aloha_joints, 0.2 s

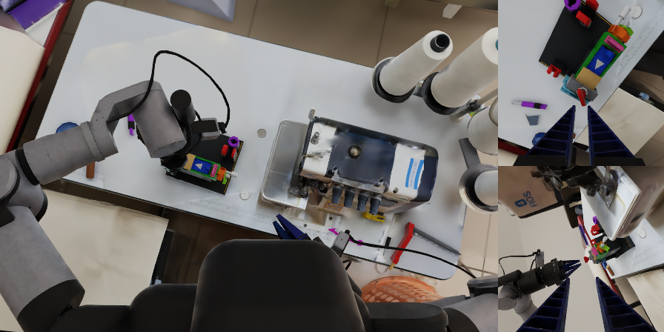R joints -17 -59 101 -118 98 65 138, 199 -69 173, 82 54 -19, -33 16 -93, 37. L joints -71 57 -67 -104 77 84 101, 359 172 175, 1 -1 -100, -97 -25 -1, 19. Camera 145 -1 1159, 18 0 -98, 0 -100 0
[-1.237, 0.998, -1.163, -1.822, 1.340, 1.464, 1.760, 0.18, -0.300, -1.028, 1.767, -2.067, 1.712, 1.126, 2.411, 0.36]

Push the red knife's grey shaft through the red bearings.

[-1.237, 0.998, -1.163, -1.822, 1.340, 1.464, 1.760, 0.19, -0.290, -1.135, 1.774, -2.156, 1.600, 1.112, 2.224, 0.36]
